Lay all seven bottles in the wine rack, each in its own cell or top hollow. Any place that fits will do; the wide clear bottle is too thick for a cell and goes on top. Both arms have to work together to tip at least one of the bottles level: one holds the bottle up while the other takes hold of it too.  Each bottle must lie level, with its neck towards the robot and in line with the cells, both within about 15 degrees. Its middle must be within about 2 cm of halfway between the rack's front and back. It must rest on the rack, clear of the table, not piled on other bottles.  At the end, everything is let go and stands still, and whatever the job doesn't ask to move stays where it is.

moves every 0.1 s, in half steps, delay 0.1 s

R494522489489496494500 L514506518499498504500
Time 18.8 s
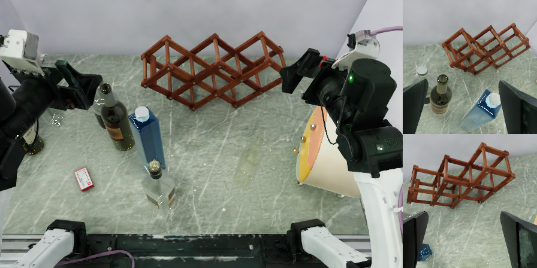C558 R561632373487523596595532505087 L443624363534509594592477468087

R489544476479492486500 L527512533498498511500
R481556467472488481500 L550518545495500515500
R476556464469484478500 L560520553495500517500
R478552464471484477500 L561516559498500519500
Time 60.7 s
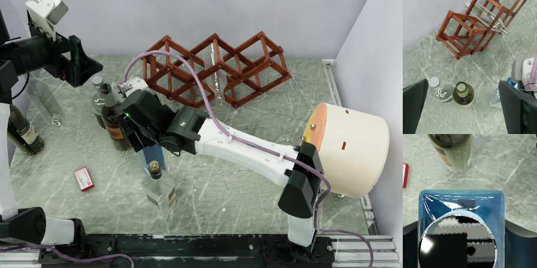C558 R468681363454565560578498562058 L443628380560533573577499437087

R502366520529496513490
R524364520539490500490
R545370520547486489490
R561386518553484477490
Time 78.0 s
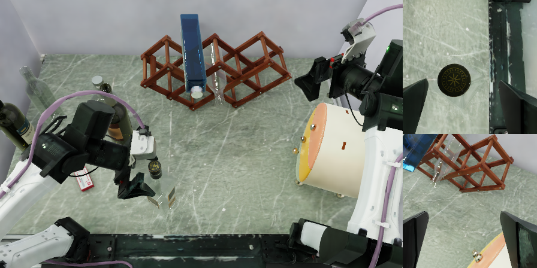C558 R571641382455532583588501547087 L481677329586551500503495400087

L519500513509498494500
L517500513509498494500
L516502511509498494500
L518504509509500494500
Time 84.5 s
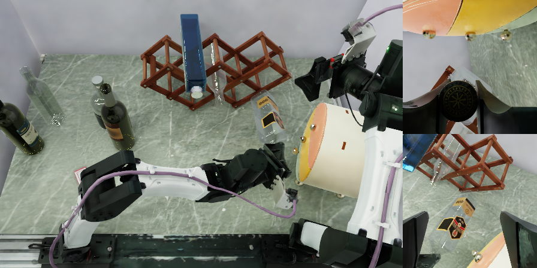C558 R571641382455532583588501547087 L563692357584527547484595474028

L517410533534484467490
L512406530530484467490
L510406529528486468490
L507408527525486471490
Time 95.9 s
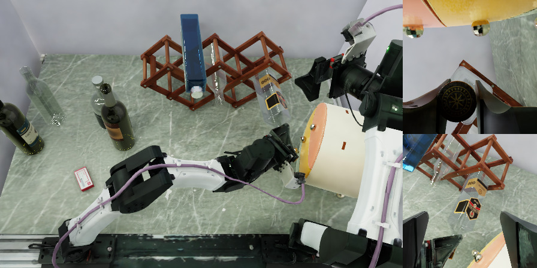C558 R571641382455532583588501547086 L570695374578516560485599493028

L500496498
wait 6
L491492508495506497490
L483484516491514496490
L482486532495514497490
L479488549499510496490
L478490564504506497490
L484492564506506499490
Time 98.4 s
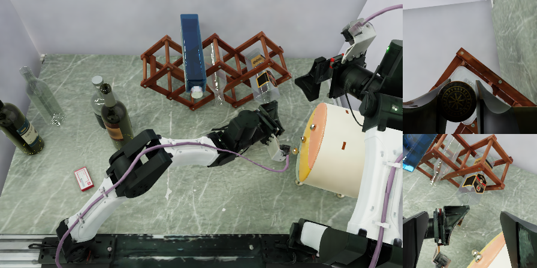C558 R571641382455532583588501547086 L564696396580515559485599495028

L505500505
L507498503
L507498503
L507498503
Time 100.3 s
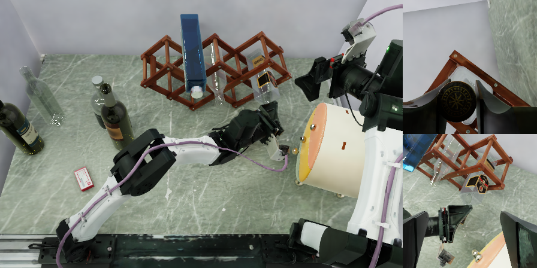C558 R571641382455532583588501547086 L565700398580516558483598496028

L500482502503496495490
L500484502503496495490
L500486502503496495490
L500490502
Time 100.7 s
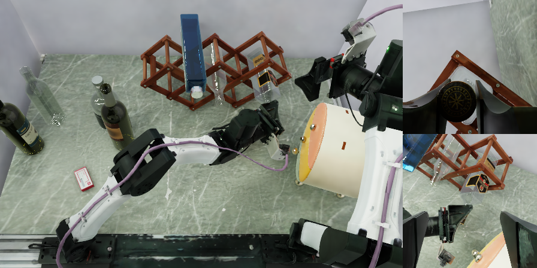C558 R571641382455532583588501547086 L565699398580515558483599497028

L500492502
L500492502
L500492502
L500490502
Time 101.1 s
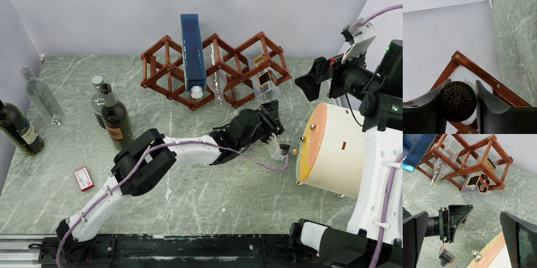C558 R571641382455532583588501547086 L566699398580515558483599497028

L498490502
L499490504
L499492504
L497492507
L497492507
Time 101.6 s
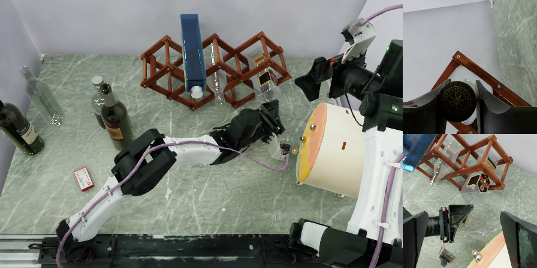C558 R571641382455532583588501547086 L566699398580515558484599497028

L497494507
L496492509
L496494509
L494494511
L495494515
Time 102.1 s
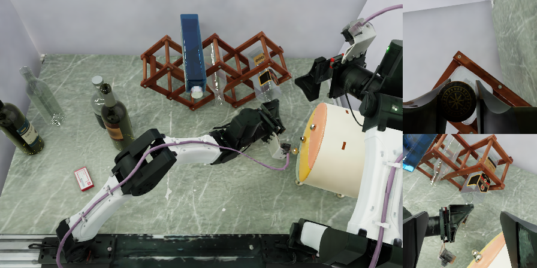C558 R571641382455532583588501547086 L566698399580514558484599497028

L494494520
L494496522
L495498517
L496500511
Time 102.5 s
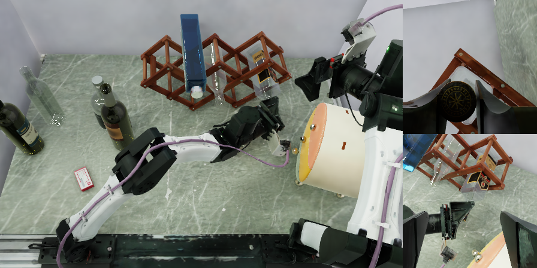C558 R571641382455532583588501547086 L565698401580513559485599498028

hold
hold
L504502497
L502502498
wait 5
L504506509
L504510520500502502490
L504510538498502502490
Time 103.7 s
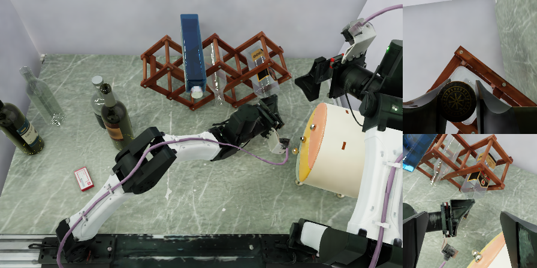C558 R571641382455532583588501547086 L565697403579513559485599498028

L496512552499504504490
L489510567
L485506570498500502490
L488504564
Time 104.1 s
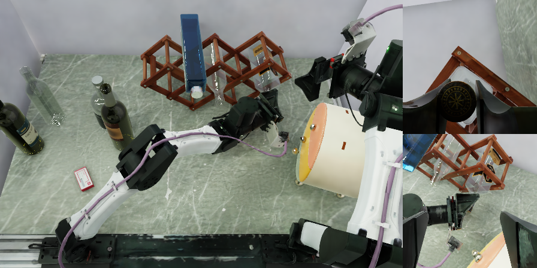C558 R571641382455532583588501547086 L566698410580513558485599498028

L493502546500500500490
L500512520
L503520504500502500490
L505526495498502500490
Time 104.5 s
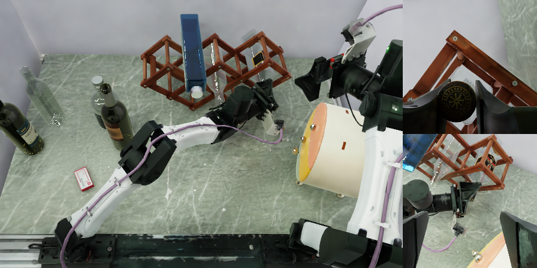C558 R571641382455532583588501547086 L563699419579513560485599498028

L503524493496500501490
L503524493
L501526494494500501490
L499532494493498504490
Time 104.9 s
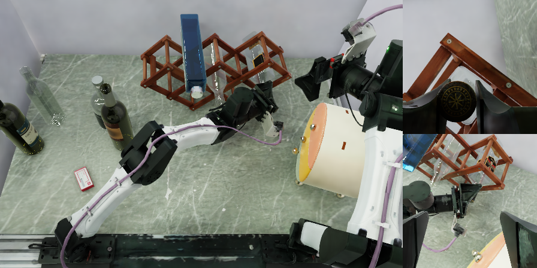C558 R571641382455532583588501547086 L564701419580514559484599498028

L499536494493498504490
L499536494493498504537
L497536495493498504537
L497536495493498504534
L497552495485498505500
L497558495481498508500
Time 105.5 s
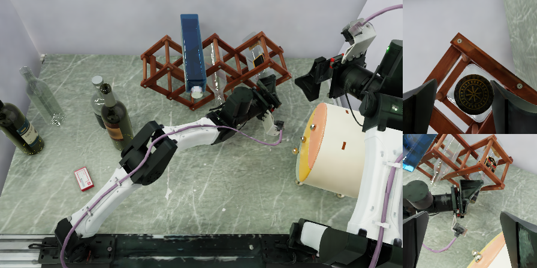C558 R571641382455532583588501547086 L564697419580509559486599503064

L497562495479498508500
L497560495479498508500
L495560495481498508500
L493556497483498507500
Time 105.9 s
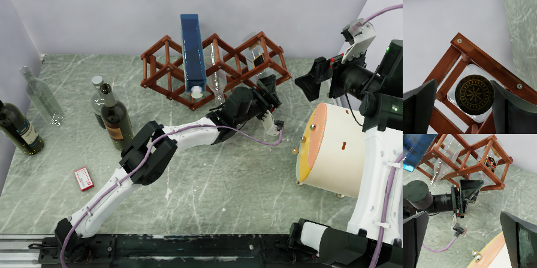C558 R571641382455532583588501547086 L564698419580510559486599502064

L493552497485498507500
L495550497487500509500
L497542496491500508500
L500526498495500505500
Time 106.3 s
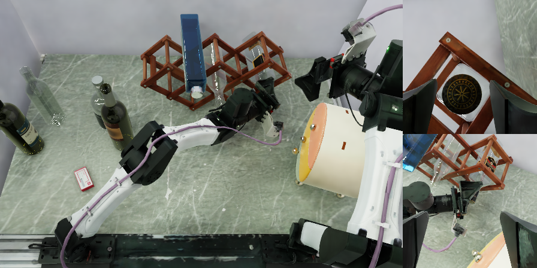C558 R571641382455532583588501547086 L563702419579514560485599497064

L500514498
L500508500
L500506500
L502504500
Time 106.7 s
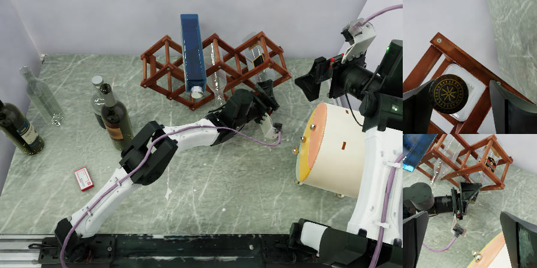C558 R571641382455532583588501547086 L563704418579517559483598495064

hold
hold
hold
L502494500
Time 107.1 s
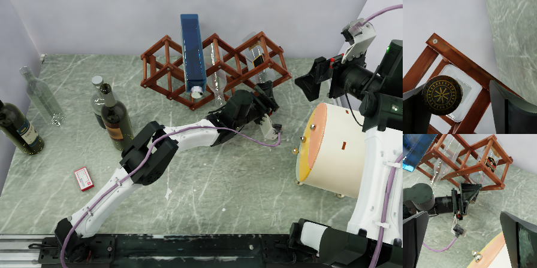C558 R571641382455532583588501547086 L563705418579517559483598494064

L502492500
L502492500
L502492500
L503482485509496496500
L505470473515494495500
L507476444511494496500
L512476418505496497500
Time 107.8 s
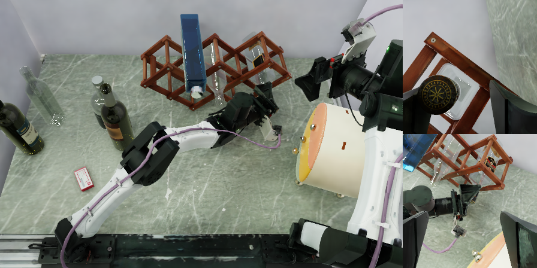C558 R571641382455532583588501547086 L562706417577515562484599496064

L513482400498500498500
L515482411
L499484423479498498500
L479486437463494497500
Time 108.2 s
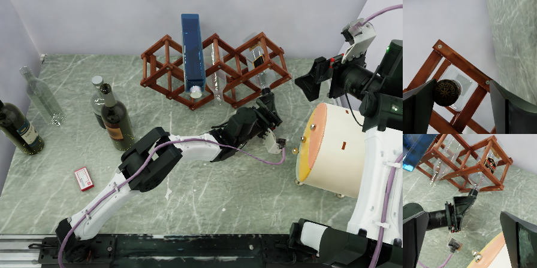C558 R571641382455532583588501547086 L564706406576514563484599498064

L449472447450484494500
L431460453444478493500
L408442467443470491522
L393426483447464488522
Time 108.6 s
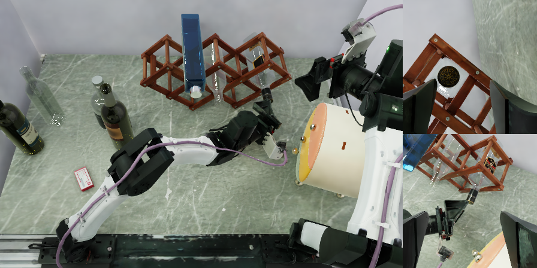C558 R571641382455532583588501547086 L558705399573525564486596478067

L381406495452460483517
L374396501453458481500
L363398509455456478500
L357406510455456480500
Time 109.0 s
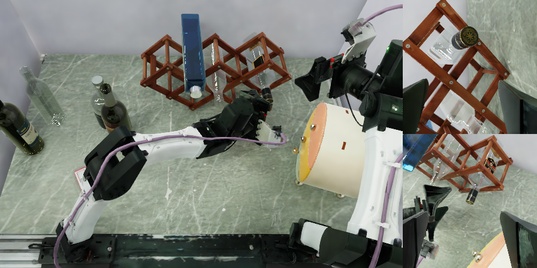C558 R571641382455532583588501547086 L545692397564535568498590456086

L358414504455456480500
L363416497455458480500
L366410492456458476500
L369398487460458473500
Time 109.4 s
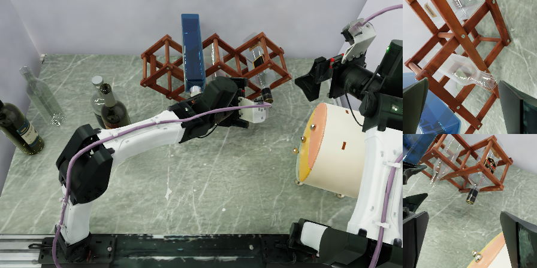C558 R571641382455532583588501547086 L527683399553545572515579440086

L374400482464460473500
L381408477467464476500
L399426473469470480500
L402436471470472482500
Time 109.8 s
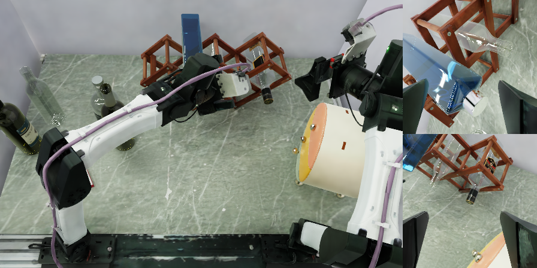C558 R571641382455532583588501547086 L510672399544551574535566433086

L402440467470472482500
L407442465474474481500
L405436462476474480500
L402434458475472478500
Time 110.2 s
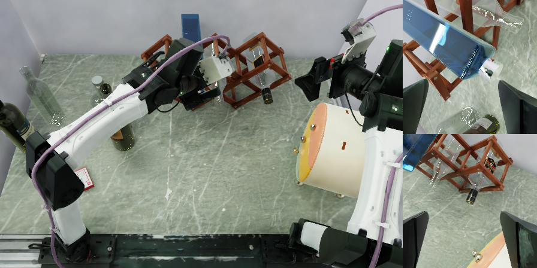C558 R571641382455532583588501547086 L500668398537558572547555431086

L410438459478476480500
L406442458476474480500
L401450453474472483500
L409454453476474484500
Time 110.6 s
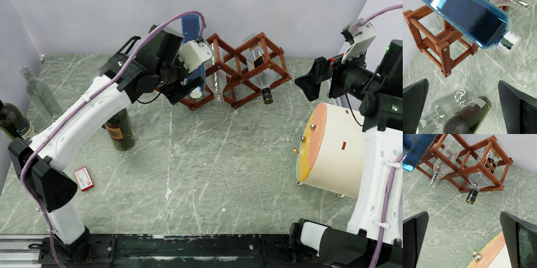C558 R571641382455532583588501547086 L486662396530564570561543434086

L404458450476472484500
L403462444474472483500
L412464446478474484500
L409466445476472484500
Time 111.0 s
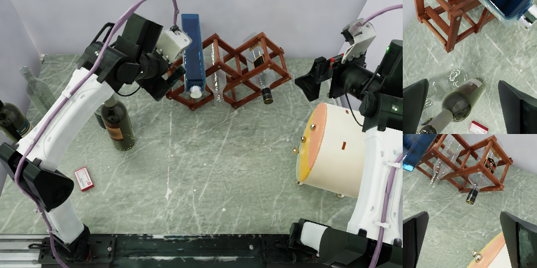C558 R571641382455532583588501547086 L473660393523571566573533440086

L409472441475472485500
L422474444478476484500
L417482443475474485500
L423490440474474483500
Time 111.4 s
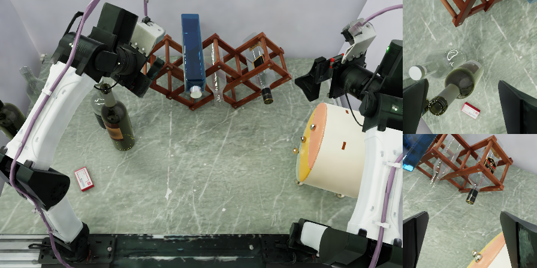C558 R571641382455532583588501547086 L461659390517577561583523448086

L438486443478478484500
L444490446478480484500
L457490447481484485500
L460490451483484485500
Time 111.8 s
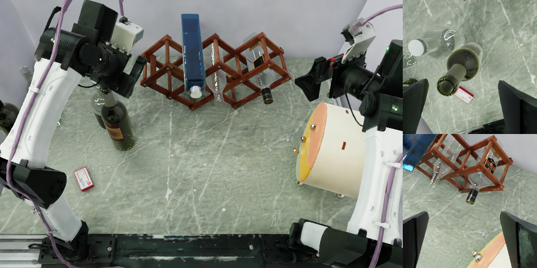C558 R571641382455532583588501547086 L451661386514583554589513457086

L465490456485486487500
L476486460489490488500
L480486463492492489500
L483486467494494491500
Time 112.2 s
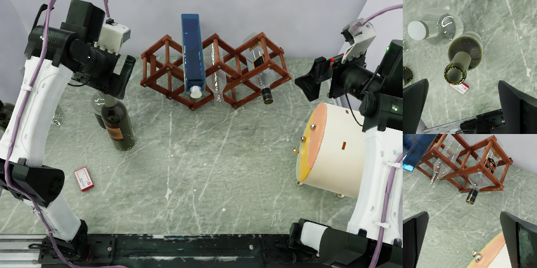C558 R571641382455532583588501547086 L446662384513586549592507463086

L480486469494492491500
L480488469494492491500
L480490469492492491500
L484490469495494493500
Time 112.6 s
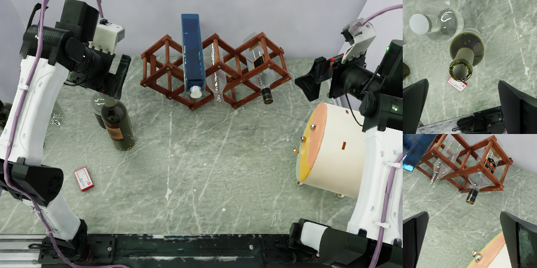C558 R571641382455532583588501547086 L444663383513587547594504466086

L488490470495496493500
L494488471497498495500
L496488472497500495500
L496488472
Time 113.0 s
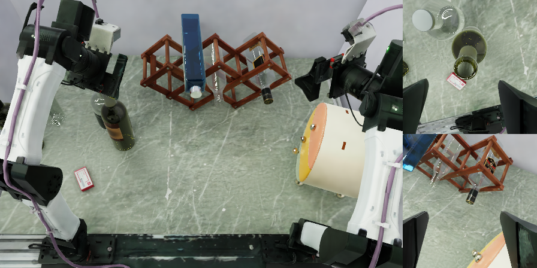C558 R571641382455532583588501547086 L442663383513587547595503468086

L496488472
L495488475
L496490480
L500494488
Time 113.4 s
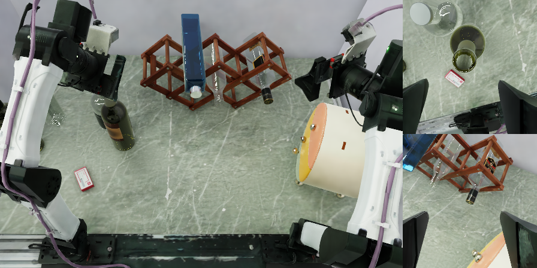C558 R571641382455532583588501547086 L442662380514588546595501468086

hold
L501506504
L501506506
L501506506
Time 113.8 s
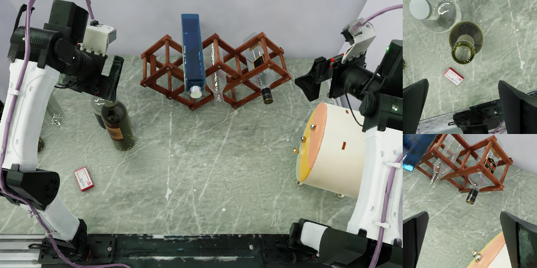C558 R571641382455532583588501547086 L442661379515588546595500468086

L501504506
L501504506
L501504506
L501504506
L501504504
L501504504
L501504504
L501502504
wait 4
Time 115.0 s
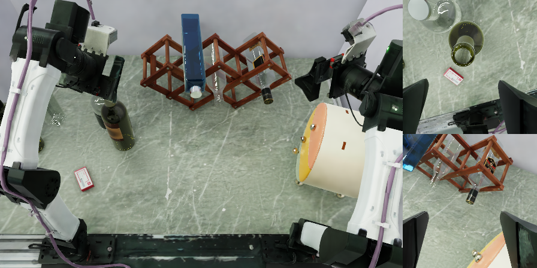C558 R571641382455532583588501547086 L442662379515588545595500468086

hold
L505518515
L510538529500502500500
L507538527
L508536529
L508532531508502498500
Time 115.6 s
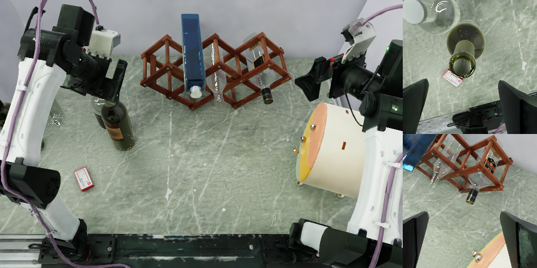C558 R571641382455532583588501547086 L442667381514589543595500468086

L510536529506502499500
L507530525508502498500
L507514523510502498500
L506510519510502498500
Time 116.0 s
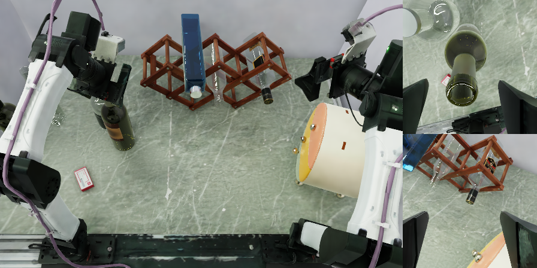C558 R571641382455532583588501547086 L443674384514590541595499468086

L505504515510502498500
L504504511510502498500
L504504509508502498500
L506504509508502498500
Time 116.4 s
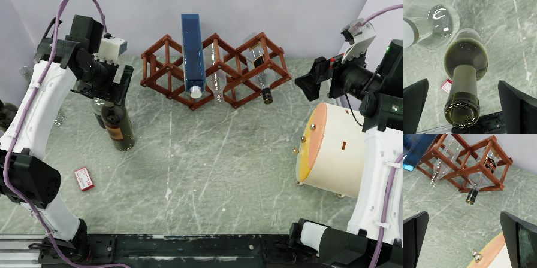C558 R571641382455532583588501547086 L444678386514590542595499468086

L504496507508502498500
L503492505508502498500
L502490502508502500500
L502490500506502501460
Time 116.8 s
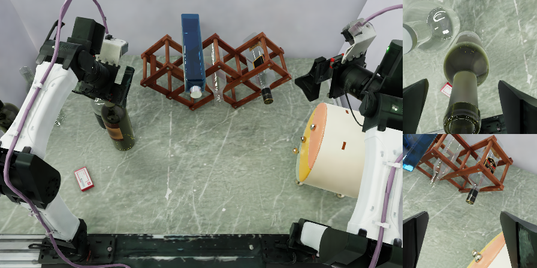C558 R571641382455532583588501547086 L444679387515589543595500468086

L502490498506502499460
L502488498506502499460
L502488498506502499460
L502488498506502499460
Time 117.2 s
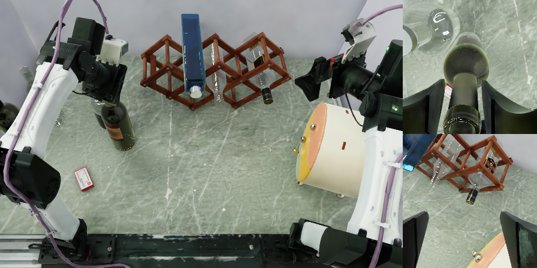C558 R571641382455532583588501547086 L444680387515589543595500468037

L502490498504502501471
L502490500504502499473
L502490500504502499473
L500490500504500499473
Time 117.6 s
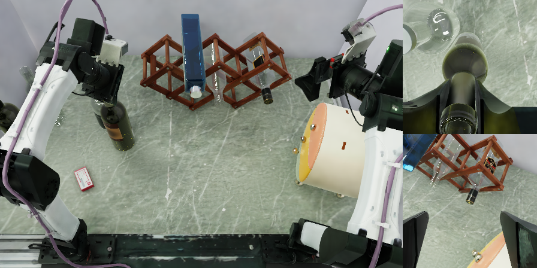C558 R571641382455532583588501547086 L444679387515589544595500468028

L502490500
L502490500
L500490502
L500492502
L498494502
L498494502
L499496504
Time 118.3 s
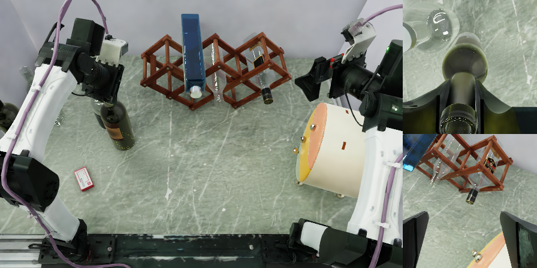C558 R571641382455532583588501547086 L444679386515588544595500468028

L501498504
L501498504
L501498504
L499498504
L501498504
L501498504
L501498504
L501498504
R481500498512490498500 L504472501506502499490
R465500497521482494500 L508446498512504500490
R438510488529472492500 L520420490516514501490
R418508480537466491500 L529408480519524504490
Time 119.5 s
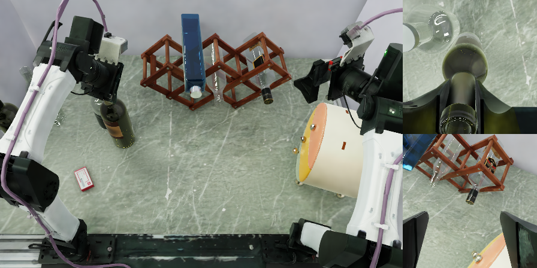C558 R570643381454531583587500549086 L445675387516587547594500467028

R425500480535468491500 L526424476513526505490
R424502478537468491500 L530440467514530509490
R427504480539468490500 L535452458513536514490
R433512483531470492500 L531466461511532514490
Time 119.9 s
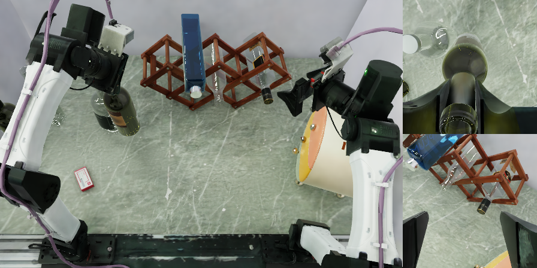C558 R559646377443522579580490560086 L450664385521582553590505456028

R430514477533468491500 L539464460513536516490
R430512477537468493500 L543462461517536515490
R436514478531472494500 L536466468517532513490
R431516471533470493500 L542468463517534513490
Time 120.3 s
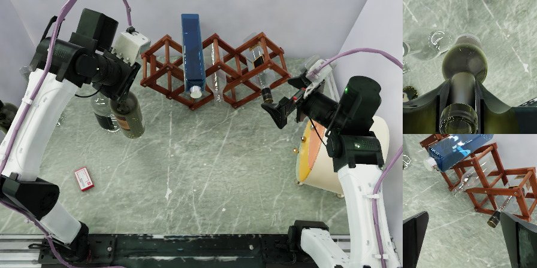C558 R549652374432515572570481569086 L458660378526582552580512441028

R431512471538470495500 L542470463517536515490
R440514473534472495500 L535474471515530515490
R437518470534472495500 L542476463517534515490
R437514470536470497500 L543474461517536515490
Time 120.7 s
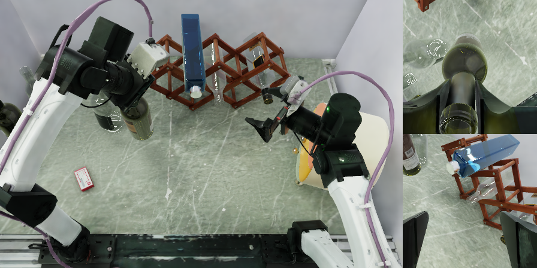C558 R540657369423509563559471576086 L466657371531580551567519429028

R441516471532474498500 L533476469517530513490
R438520465534472497500 L538476464517534515490
R438518464538472496500 L541478461519534515490
R444516466534476497500 L536478468519530515490
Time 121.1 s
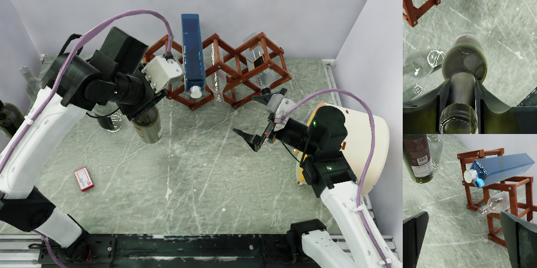C558 R531662364415503553548461579086 L473655364536580548553525419028

R444520462535474499500 L542476463519532513490
R443522460535474499500 L540476464521534512490
R448522464533476500500 L531478473521528512490
R449532459524476499500 L540478465523534514490
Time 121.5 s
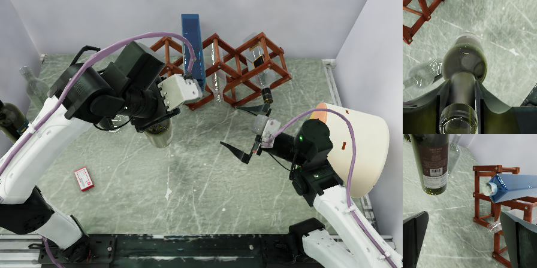C558 R523666359409499542538452580086 L481654357541579546538531413028

R452540463518478498500 L544478463525536513490
R462540471512482498500 L533478473523528512490
R476526482508490498500 L536478475522528510490
R491508496508496498500 L529478482522524510490
